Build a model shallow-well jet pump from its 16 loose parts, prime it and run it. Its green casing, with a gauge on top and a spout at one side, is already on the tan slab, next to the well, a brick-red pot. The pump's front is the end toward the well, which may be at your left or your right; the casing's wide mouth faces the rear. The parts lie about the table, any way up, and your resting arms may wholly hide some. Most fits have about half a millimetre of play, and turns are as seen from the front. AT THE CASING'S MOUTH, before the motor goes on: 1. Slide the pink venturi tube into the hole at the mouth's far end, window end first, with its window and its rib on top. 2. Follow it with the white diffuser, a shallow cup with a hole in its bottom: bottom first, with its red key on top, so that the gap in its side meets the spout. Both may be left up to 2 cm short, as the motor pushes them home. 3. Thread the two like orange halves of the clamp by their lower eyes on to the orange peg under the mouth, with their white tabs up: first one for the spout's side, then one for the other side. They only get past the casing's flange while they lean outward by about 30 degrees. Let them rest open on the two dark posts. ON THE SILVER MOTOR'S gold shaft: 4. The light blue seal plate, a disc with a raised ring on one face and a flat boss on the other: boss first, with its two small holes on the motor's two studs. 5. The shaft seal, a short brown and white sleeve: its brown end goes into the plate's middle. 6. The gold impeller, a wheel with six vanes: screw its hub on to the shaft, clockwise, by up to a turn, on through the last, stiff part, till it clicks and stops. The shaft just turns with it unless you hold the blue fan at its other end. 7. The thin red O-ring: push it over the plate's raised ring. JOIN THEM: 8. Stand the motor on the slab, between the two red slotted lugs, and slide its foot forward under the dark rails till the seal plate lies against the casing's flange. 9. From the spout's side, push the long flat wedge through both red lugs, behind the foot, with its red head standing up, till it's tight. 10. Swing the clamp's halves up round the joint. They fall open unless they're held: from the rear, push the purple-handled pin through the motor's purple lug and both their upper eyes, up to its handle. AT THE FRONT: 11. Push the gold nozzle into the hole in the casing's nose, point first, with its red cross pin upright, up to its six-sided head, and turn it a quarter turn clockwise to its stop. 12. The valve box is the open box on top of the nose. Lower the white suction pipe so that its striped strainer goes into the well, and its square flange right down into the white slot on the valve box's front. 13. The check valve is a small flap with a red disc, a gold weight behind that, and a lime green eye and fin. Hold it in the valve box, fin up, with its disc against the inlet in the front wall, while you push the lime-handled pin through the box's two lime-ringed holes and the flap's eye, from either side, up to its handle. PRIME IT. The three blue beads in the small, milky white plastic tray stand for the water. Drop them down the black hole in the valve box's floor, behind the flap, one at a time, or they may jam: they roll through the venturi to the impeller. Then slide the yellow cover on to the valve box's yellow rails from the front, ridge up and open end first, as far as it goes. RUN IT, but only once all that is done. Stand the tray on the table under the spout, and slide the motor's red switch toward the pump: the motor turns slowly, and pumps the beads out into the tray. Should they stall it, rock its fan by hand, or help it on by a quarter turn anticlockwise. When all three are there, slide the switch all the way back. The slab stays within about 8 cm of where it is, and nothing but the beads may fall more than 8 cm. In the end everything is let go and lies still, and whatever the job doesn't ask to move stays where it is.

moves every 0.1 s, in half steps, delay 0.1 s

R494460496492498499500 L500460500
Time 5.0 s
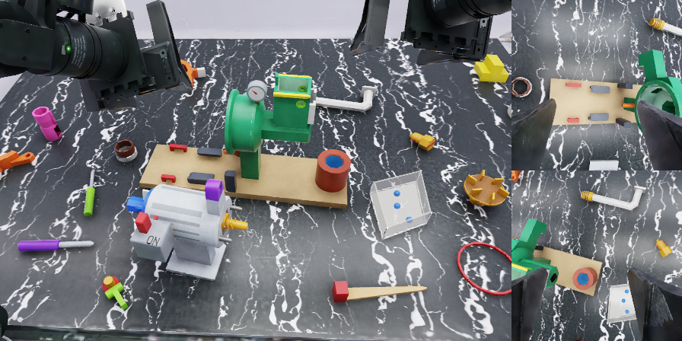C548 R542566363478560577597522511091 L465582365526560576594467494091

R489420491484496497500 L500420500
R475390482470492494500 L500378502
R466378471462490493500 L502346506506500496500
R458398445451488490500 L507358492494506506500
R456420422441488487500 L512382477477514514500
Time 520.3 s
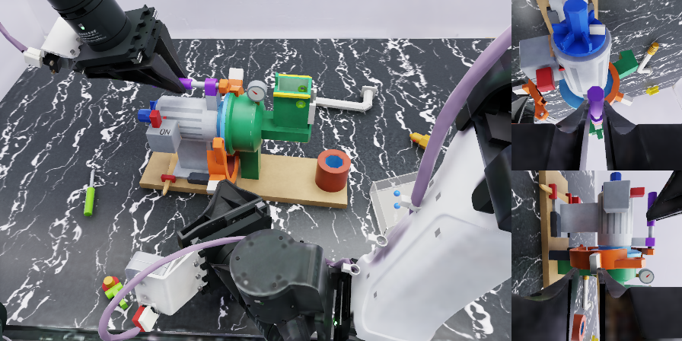C548 R486596329441512580503402517022 L472578359529594519513476596014

R483490515
R485490513
R485490513
R485490513
R487490511
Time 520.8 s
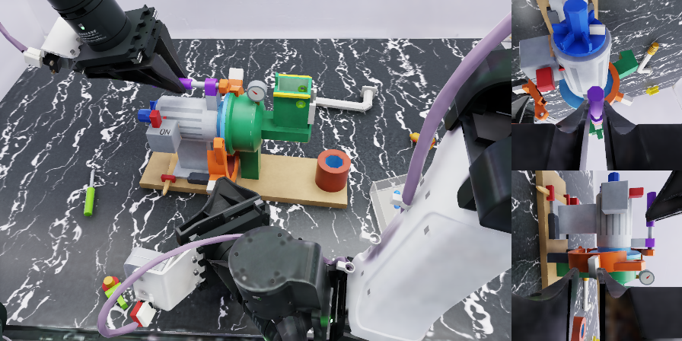C548 R485596331441511580505402517022 L472578359529594519513476596014

R490494505
R494498500
hold
hold
hold
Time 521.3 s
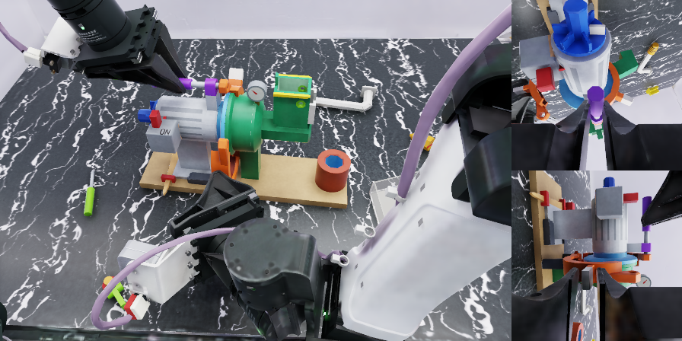C548 R484595331441510580505401516022 L472578359529594519513476596014

hold
R502502500498500498478
R500502500498500500478
R502496502496500500486
R502496500494502502491
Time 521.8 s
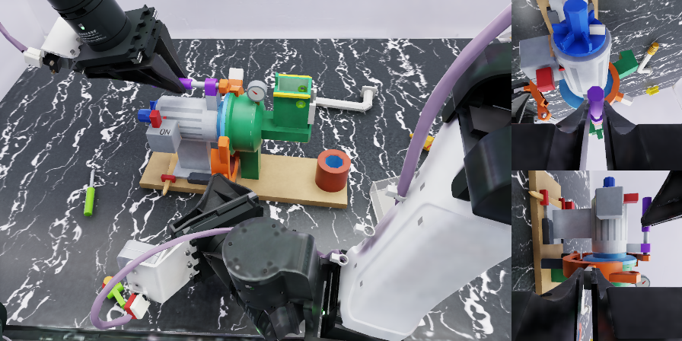C548 R484594331441510580504401515010 L472578359529594519513476596014

R504494502492502501491
R506492504490502501491
R506488504488502503491
R508488507488504503491
R508490507488504503491
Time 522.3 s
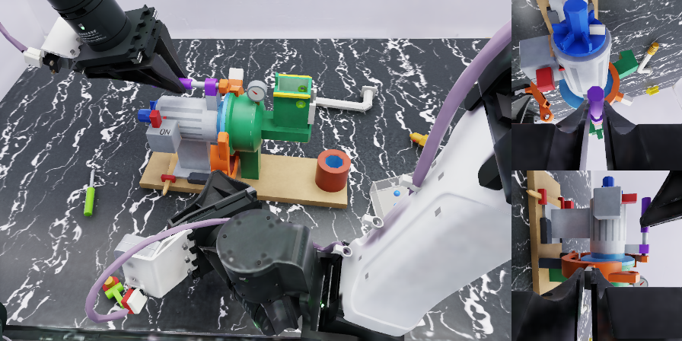C548 R484593332442512580503401517009 L472578359529594519513476596014

R508494505486504503492
R510494505486502503492
R510494505486502503492
R512494505486502503492
R510494503486502503492
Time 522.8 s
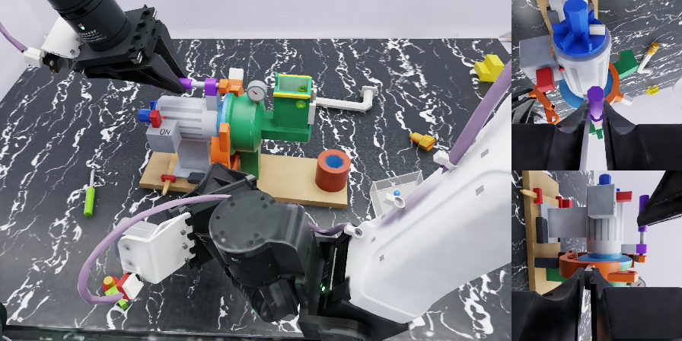C548 R484591334443516580504403522009 L472578359529594519513476596014

R512494503484500505492
R512494503484500505493
R512494503484500505493
R510494503484500503493
R508496503484500503493
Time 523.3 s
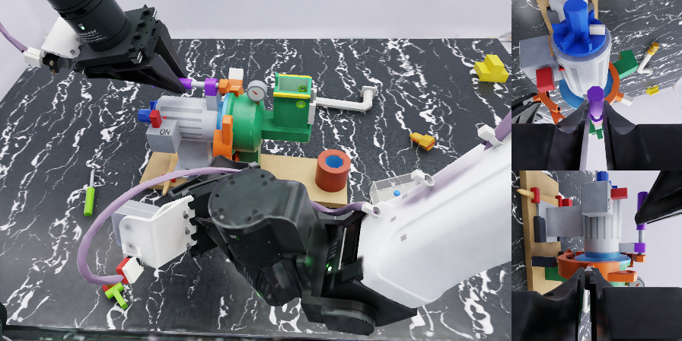C548 R485589335442519579505404527008 L472578359529594519513476596014

R508496503484500503493
R508496503484500503493
R510496503484500503493
R508496505486502503493
R506496504486502503493
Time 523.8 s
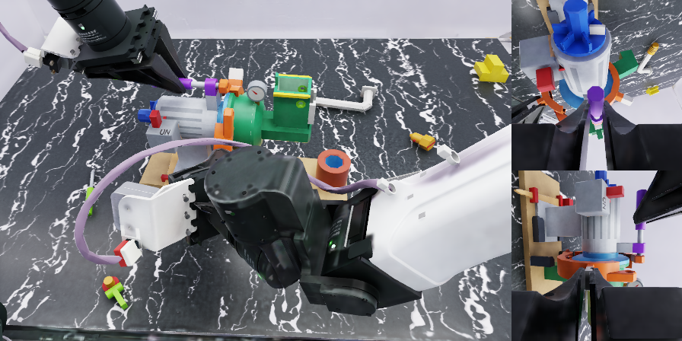C548 R485587336442524578506406534008 L472578359529594519513476596014

R504496504486502503493
R504496504486500503493
R504496504486500503493
R504496502486500503493
R502496504486500505493
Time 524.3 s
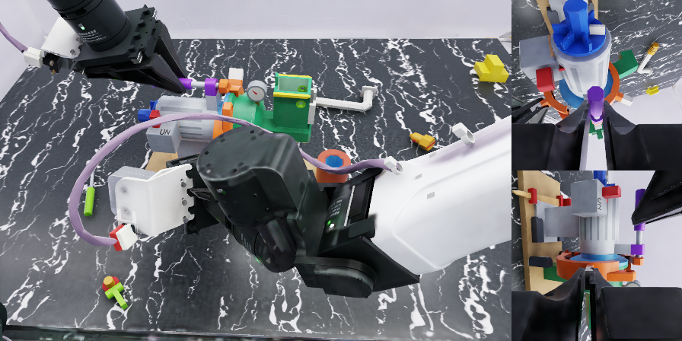C548 R485586338443528577506407537008 L472578359529594519513476596014

R502496504488500505493
R502496504488500505493
R502494504486500505493
R502496502488498505493
R504498500490498505493
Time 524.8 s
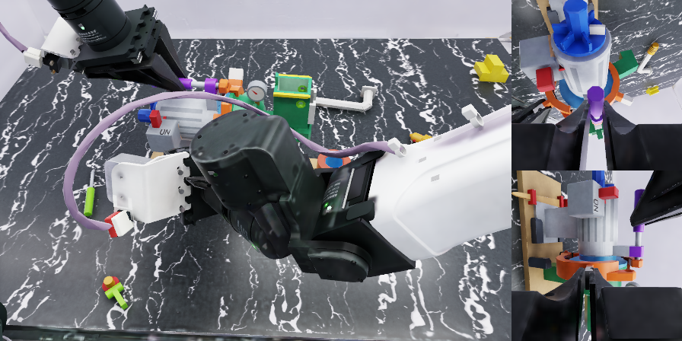C548 R484585339443531576506409542008 L472578359529594519513476596014

R504500498492498503493
R504500498494500504493
R504500498494500504493
R504500498494500504493
R504500498494500504493
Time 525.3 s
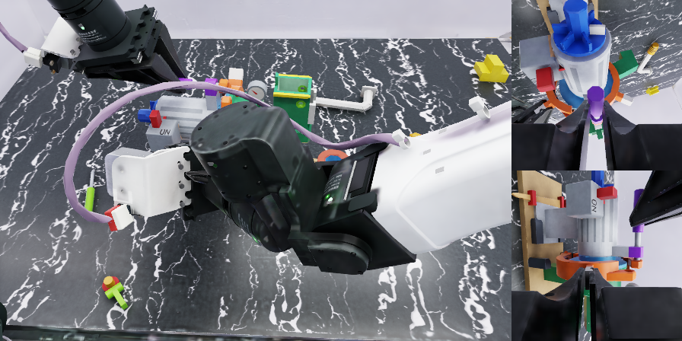C548 R484585339443532575507410543008 L472578359529594519513476596014

R502502496
R502504496
R500504494
R500504494
R500504496
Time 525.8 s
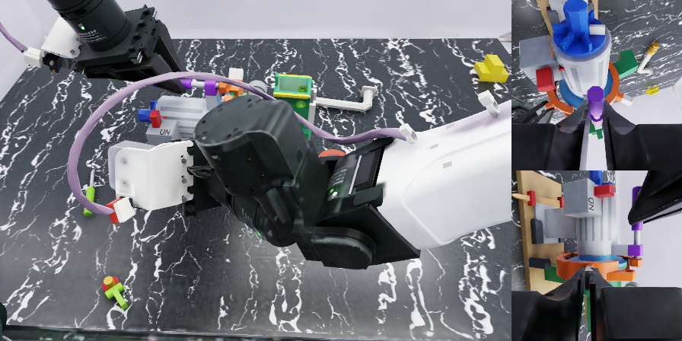C548 R485584340442532575509411545008 L472578359529594519513476596014

R502504496
R502502500496498500493
R502500502492498499493
R502498504490496499493
R498498502490496499493
R498498502492496499493
R498498502492496499493
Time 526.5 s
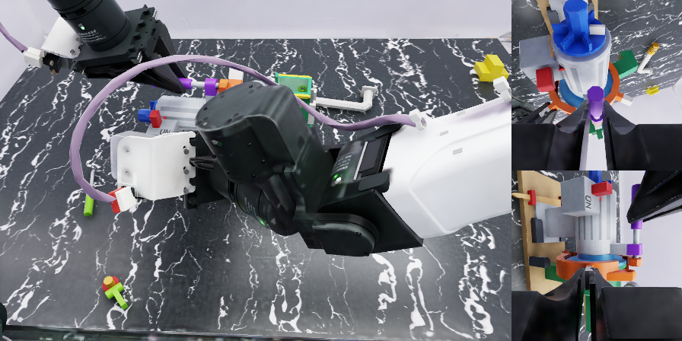C548 R485583340442535573509413549008 L472578359529594519513476596014

R500498502492496499493
R498498502492496499493
R498498504492498499493
R498498504494498500493
R498496504494498500493
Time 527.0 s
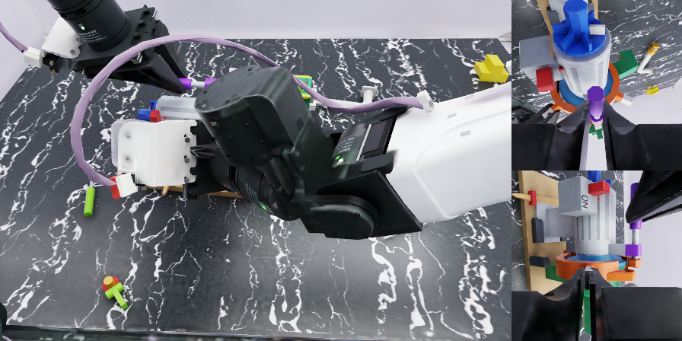C548 R485583341442538572509415553008 L472578359529594519513476596014

R498496504494496500493
R498496502494496500493
hold
hold
hold
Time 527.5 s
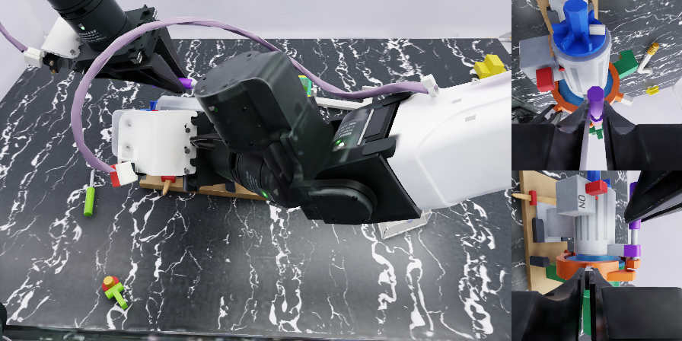C548 R485582342442540570509417555008 L472578359529594519513476596014

hold
R498498502
R500496504496498500493
R500496506494498502493
R499494508492498501493
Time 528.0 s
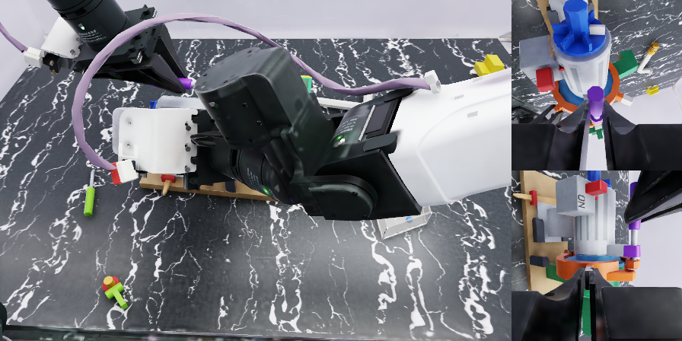C548 R485582343441542569508418557008 L472578359529594519513476596014

R501494510492500501493
R501494510494500502493
R501494510494500502493
R501494510494500502493
R501494512494500502493
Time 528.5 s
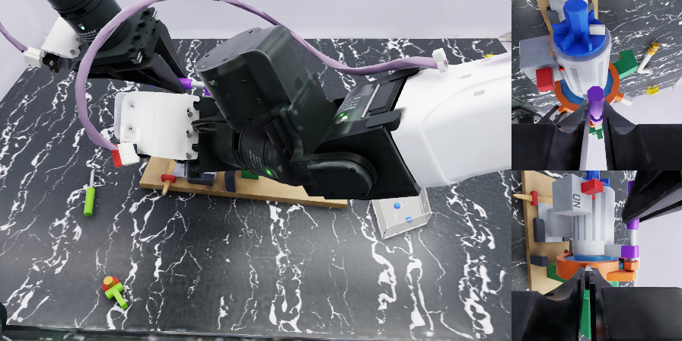C548 R486581344441545567509421561008 L472578359529594519513476596014

R501494512494500502493
R501492512494500502493
R503492514494500502493
R503492512
R501494510
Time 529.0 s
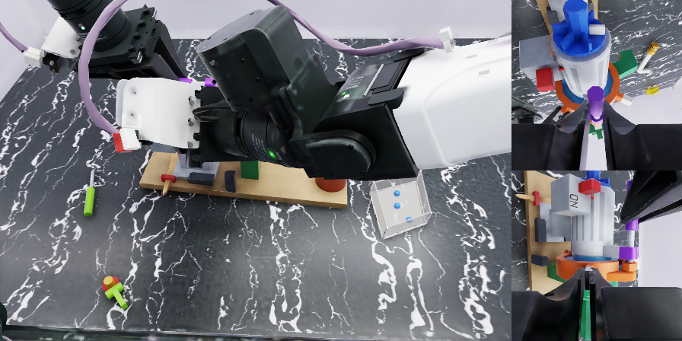C548 R486581345440548564508424565008 L472578359529594520513476596014

R501494510
R501494510
R501494510
R501494508
R501494508
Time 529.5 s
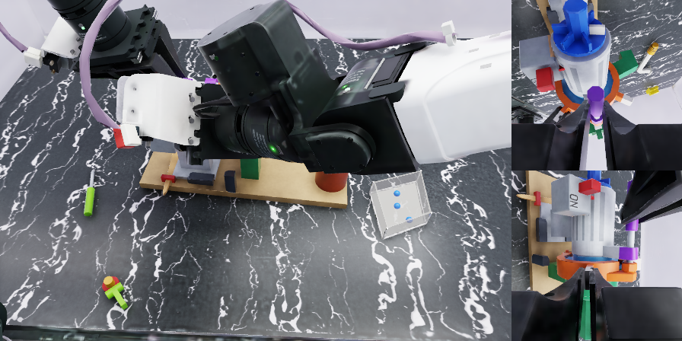C548 R486581345440549563507425565008 L472578359529594520513476596014

R501494508
R501494508
R501494508
R501496508
R500496506
R500496506
R500496506
R500496506
R500496506
R500496506
R500496506
R500496504
R500496504
R500496504
R500496504
R500496504 L502500500
R500498504 L506500498
L508500499
R500498502 L512500499
L514500497
L516500497
L518500497
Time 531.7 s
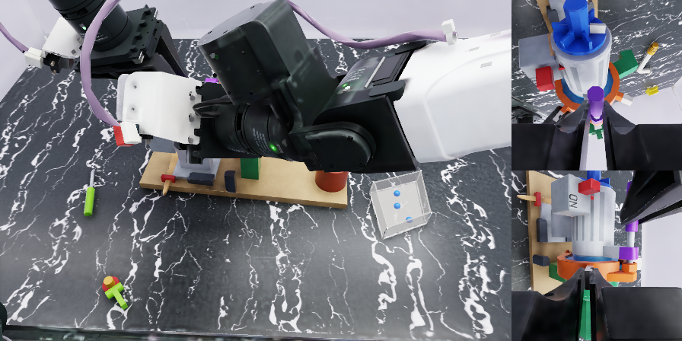C548 R486581345440549563508425566008 L473578359528594520512476596014

L518500497
L518500497
L518500497
L514500499
L512500499
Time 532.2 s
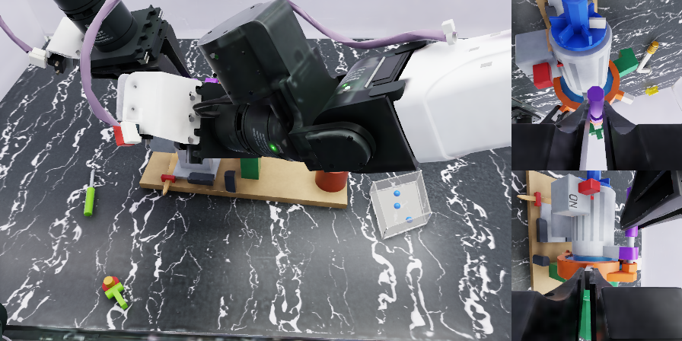C548 R486581345440549563508425566008 L474578359528594520512476596014

L512500499
L512502499
L512502499
L512502499
L512502499
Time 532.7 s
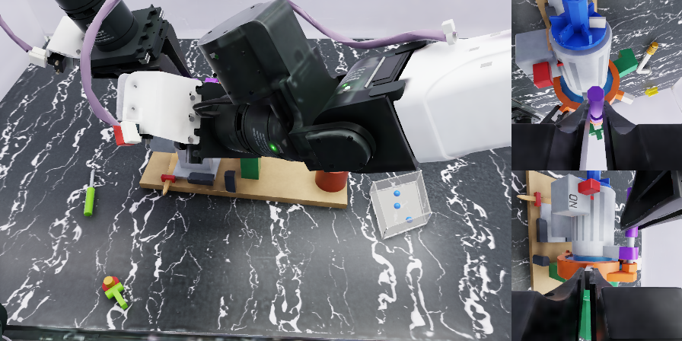C548 R486581345440549563508425566008 L474578359527594521512475596014

L510502499
L510502499
L508502497
L508504497
L508504497
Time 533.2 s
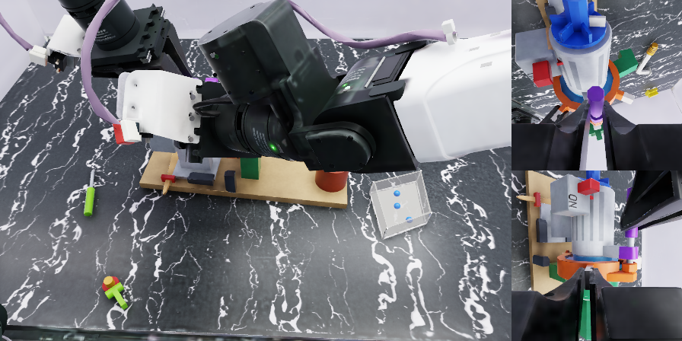C548 R486581345440549563509425566008 L474578359526594521512476596014

L508504497
L508502497
L506502496
L506502496
L506504496
L506502496
L506502498
L510502497
L512502497
L514502497
L514502497
L514502495
L516500495
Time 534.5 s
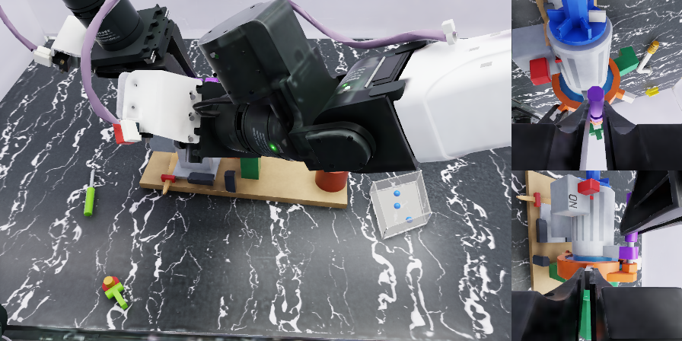C548 R486581345440549563509425566008 L476578359527594520512476596014

L516500495
L516500495
L512500497
L510500497
L510500497
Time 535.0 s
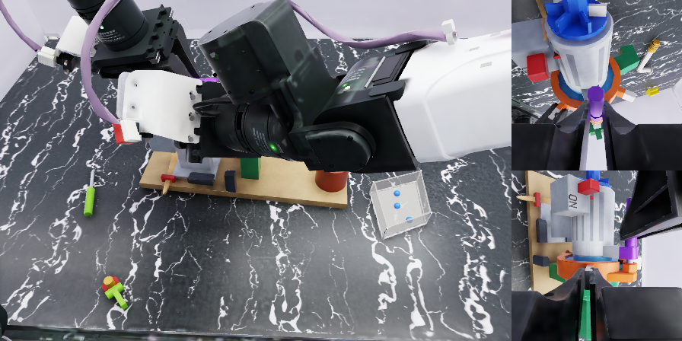C548 R486581345440549563509425566008 L477578359527594520512476596014

L510500497
L510500497
L510500497
L510500497
L510500497
L510500497
L510500497
L510500497
L510500497
L510500497
R502500500 L506500498
R502500500500500500493 L502500502
R502500500500500500515 L502500502500500498515
R502500500500500500515 L502500500500500498515
R502500500500500500513 L502500500500500498514
R501508492 L489494509
R501508490 L481492513506494502500
R501508490 L481492513506494500500
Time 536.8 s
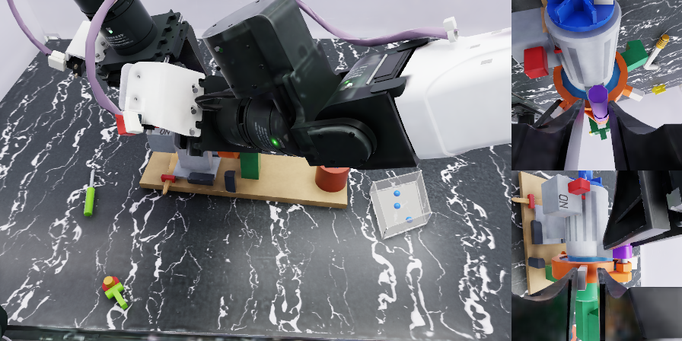C548 R486580347439547564512425565022 L480579357528594517515478596028

R501508490 L481492513506494500500
R508502481 L479478508506494502500
R514496471 L478466502506496502500
R519492465 L478456500506496502500
R521492468 L482454503508498501500
R521490468 L484450503508498501500
R516490469 L484454501508498499500
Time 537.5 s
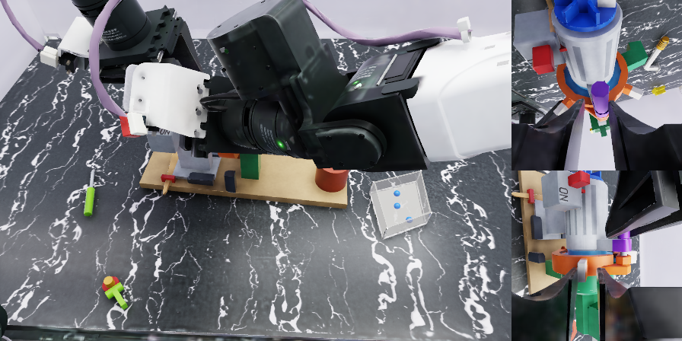C548 R488579345441547565512425565022 L478578357527595516514480597028

R516490469 L486452501508498499500
R517488467 L486452503510496499500
R515488467498494498500 L486450503510496499500
R515488467498494498500 L486448503510496499500
R510490471498494500500 L488452503510496499500
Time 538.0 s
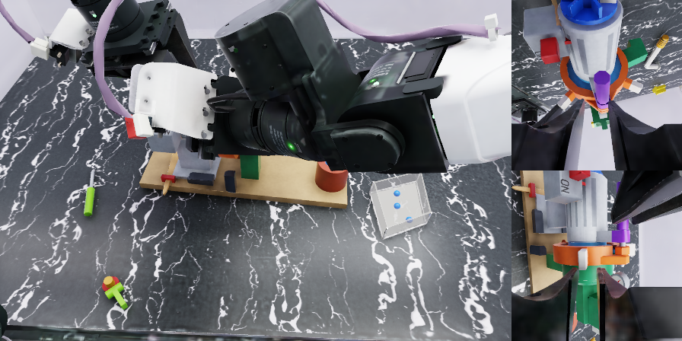C548 R490577343441547566512425565022 L477574356527595515514481597028

R508494473498494498500 L488460505510498499500
R504508472494494496500 L490466505510498499500
R502518472492492493500 L492470505510498499500
R500520472492492493500 L491468507510496499500
R500520472492492493500 L493468508510496499500
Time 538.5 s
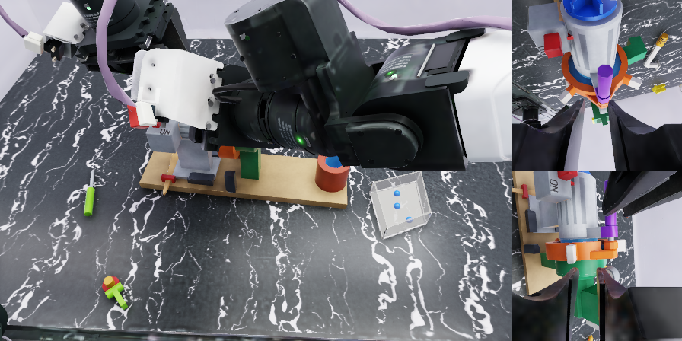C548 R491574343441545567514424563022 L476573355527595515515481597028

R500518474492492493500 L493470508510498499500
R501512482494494496500 L494480506508498499500
R499506490496496500500 L494494504
R498504494 L496504504
R498502496 L500508504
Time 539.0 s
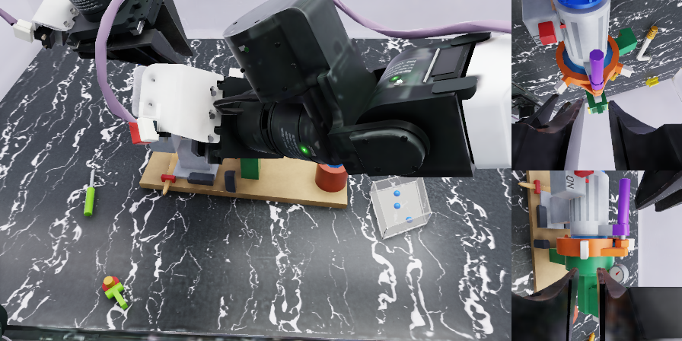C548 R492576341441548565510425565022 L475568356529594520513476596028

L500508502
R498498500 L500508502
R498496502 L500508502
L500508502
R498498502 L500508502
R498496502 L500508502
R498496502 L502508502
R498496502 L500508502
L502508502
R529464512496504506500 L500508502
R560430525489508509500 L500508502
R584418531483512513505 L500508500
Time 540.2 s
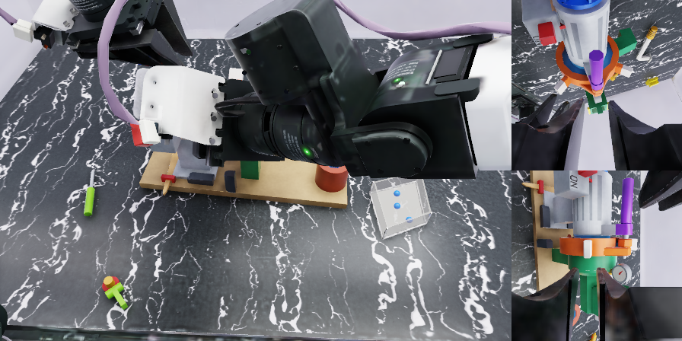C548 R494576340440550562510427568022 L475568356529594520513476596028

R591412537483514517505 L502504500
R582428529479512514505
R553468512479504506500
R555486510475504506500
R563492513475506510500
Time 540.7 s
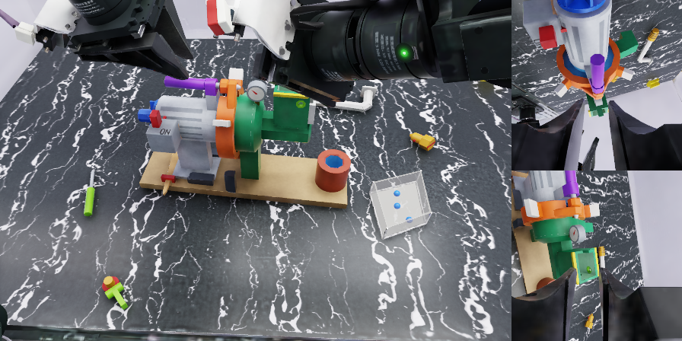C548 R508563346441549564524434572027 L475569356528594519513476596028

R581484520473510514500
R588478523474514520506
R583482521472512522506
R573492516472508522500
R569504515470508522500
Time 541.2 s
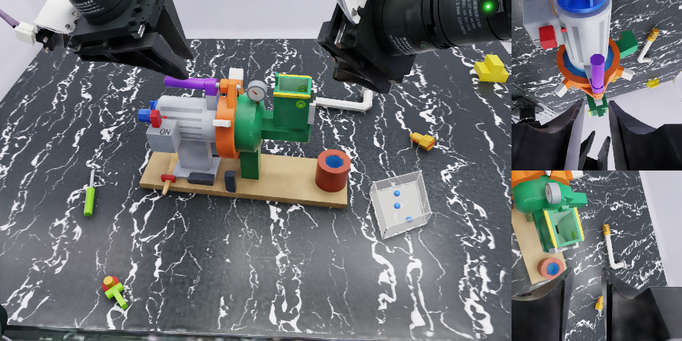C548 R525562351444553564537447576032 L475569356528594519513476596028

R569510513470508522500
R561508511472506522500
R563516513472506522505
R563524513472506524505
R557528515472506522500
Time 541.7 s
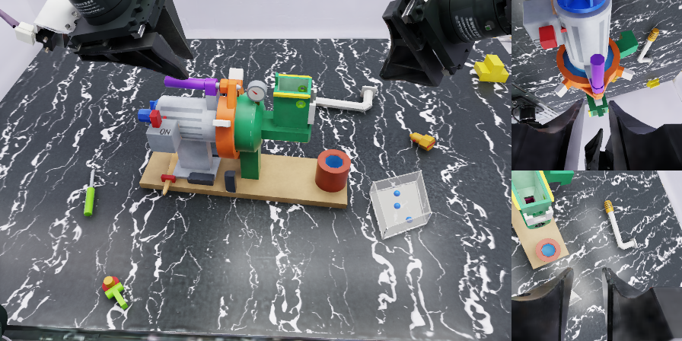C548 R540565355444555562551465578035 L475569356528594519513476596028

R557542517468508524500
R557552515466508523500
R555552512468506524500
R557556513466508523500
R553560512466508525500
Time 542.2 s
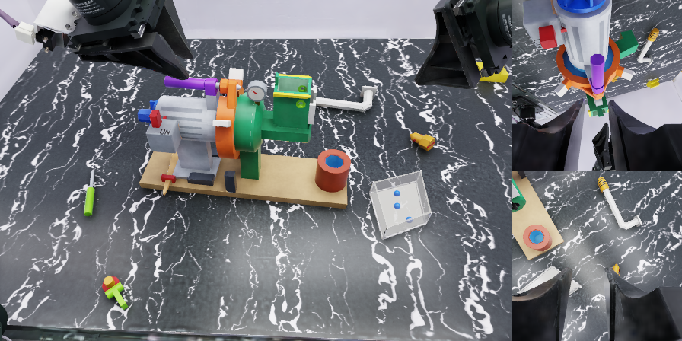C548 R555572360443557559564485576037 L475569356528594519513476596028

R549560510468506524500
R551562512468508526500
R551562512470508528500
R547556514472508526500
R547560516472510528500
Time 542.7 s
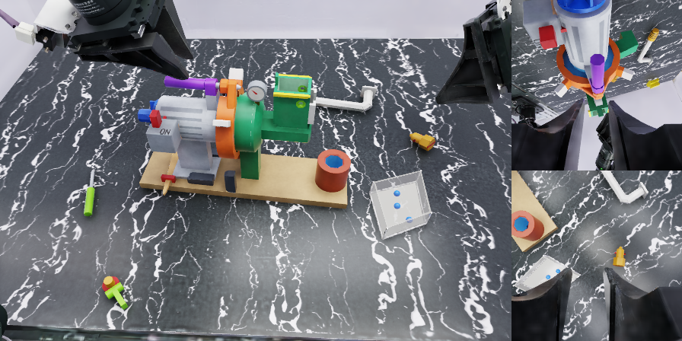C548 R567584363442560554572507570037 L475569356528594519513476596028

R545558518472510528500
R541550519476510526500
R540554523476512526500
R534554523476512526500
R532550525478512526500
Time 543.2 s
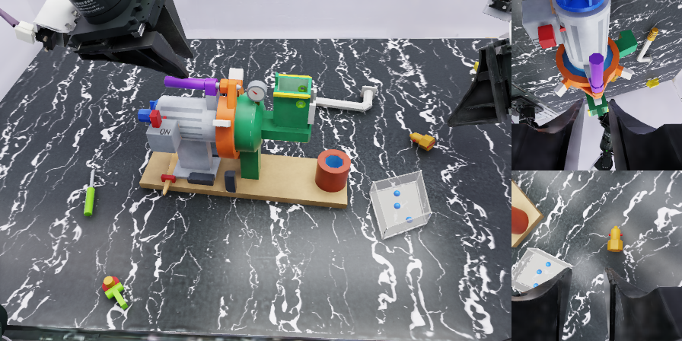C548 R574598365439562549576527560037 L475569356528594520513476596028

R524532522486508521500
R514526521490508519500
R506518521493506517500
R504522522493506517500
R504526520491506517500
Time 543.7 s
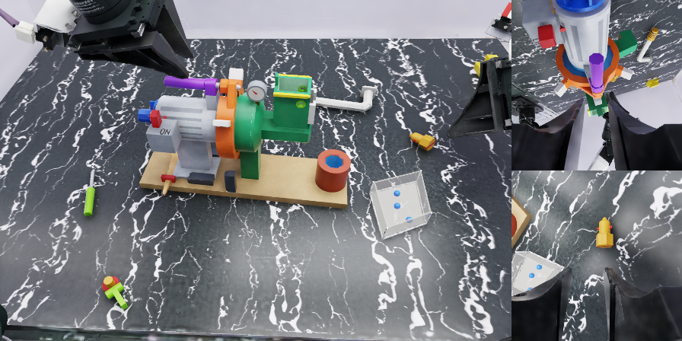C548 R577605367437562547577538552037 L475569356528594520513476596028

R505520518493504515500
R505514516495504514500
R507510517497504514500
R507510517497504514500
R507514517497504514500
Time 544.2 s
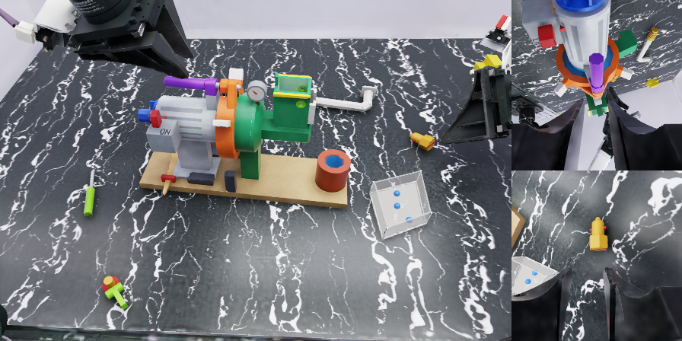C548 R577609368437562546577543548037 L475569356528594520513476596028

R507510513497502512500
R505504512497502510500
R505498510499500510500
R505496510501500508500
R505498508501500508500
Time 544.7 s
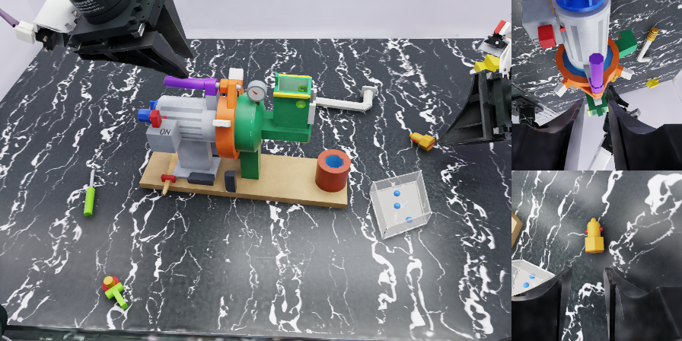C548 R577611369436562546577545546037 L475569356528594520513476596028

R505498508499500508500
R506498506499500508500
R504498502
R498498496
R496500494
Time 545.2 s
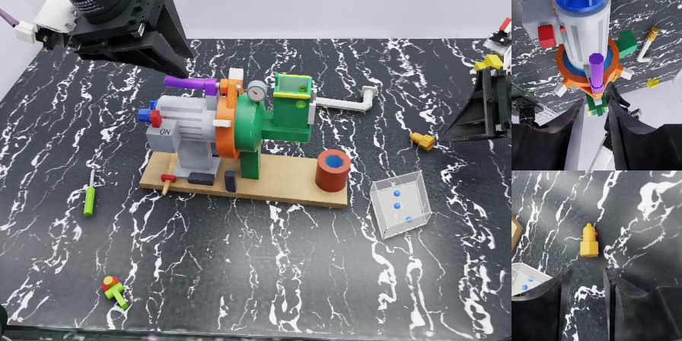C548 R578611371434559547575547546037 L475569356528594520513476596028

R496502494
R496502494
R498502496
hold
hold
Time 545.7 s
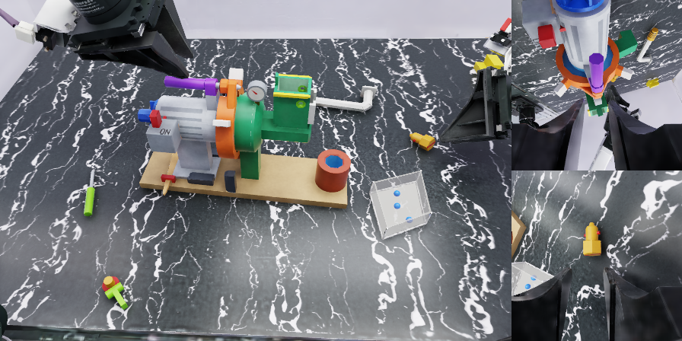C548 R578611370434559546575549545037 L475569356528594520513476596028

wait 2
R492506503
R485512507500498500500
R481518511
R481522515
R483518513
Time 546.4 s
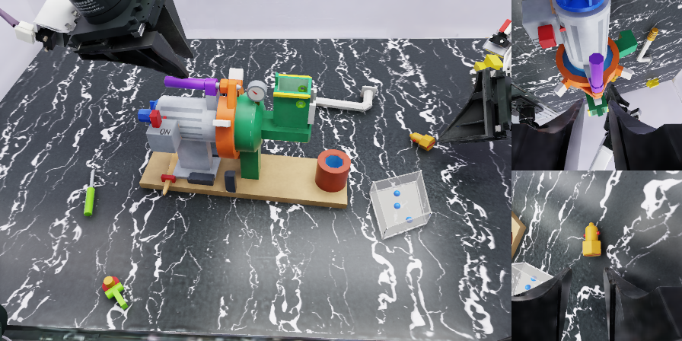C548 R577612371433559546574549545037 L475569356528594520513476596028

R483518513504498500500
R485516513
R485518511
R481522509
R479522508
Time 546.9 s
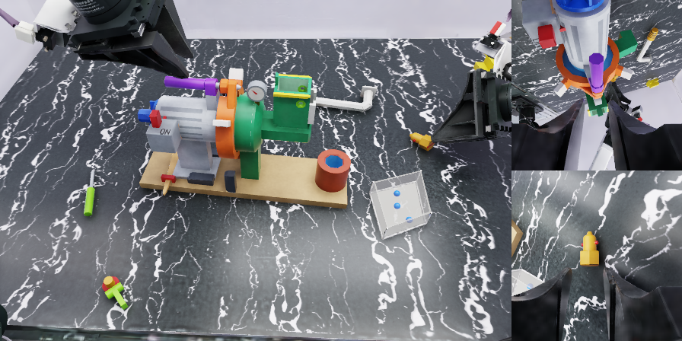C548 R575613373433558546574549546037 L475569356528594520513476596028

R481524507
R484520503
R488518499
R492516497
R492516495
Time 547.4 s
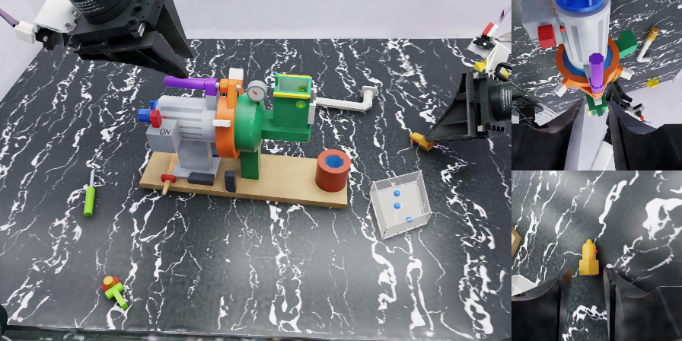C548 R574614375433557547574549547037 L475569356528594520513476596028

R491516493
R492516493
R492516493
R496510496
R500506500
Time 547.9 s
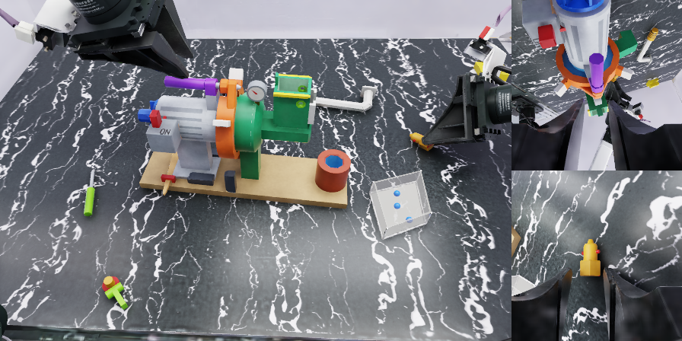C548 R573616374432557546573549547037 L475569356528594519513476596028

hold
hold
hold
hold
R500500498500500500463
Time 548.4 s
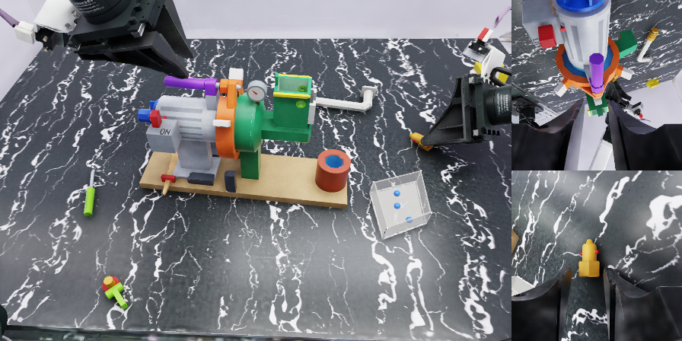C548 R573616374433558546574549547037 L475569356528594519513476596028

R500500498500500500463
R500500498500500502475
R500500500500498500480
R500500500500500500480
R500500500500498502480
R500486500
R500474500
R500462498
R502450498
